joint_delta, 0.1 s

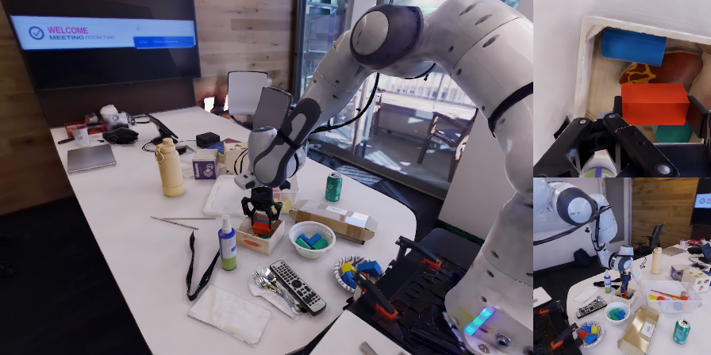R joints -12 56 14 -100 -23 152 -108, 622 37 66, -2 2 -100, -82 -57 1, 59. Camera 18 530 663, 67 -57 -47, -65 -76 1

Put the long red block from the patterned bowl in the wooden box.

R512514486511488516508460
